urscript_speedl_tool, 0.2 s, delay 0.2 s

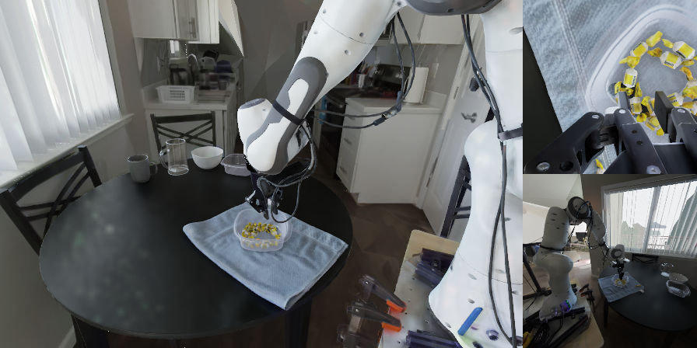R 35 449 712, 17 98 12, -82 21 -54, 26. Camera 548, 1 41 91, 100 -2 0

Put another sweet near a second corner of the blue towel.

speedl(in_tool([0.002, 0.000, 0.053, 0.00, 0.00, 0.00]), a=5)
rq_move(177)
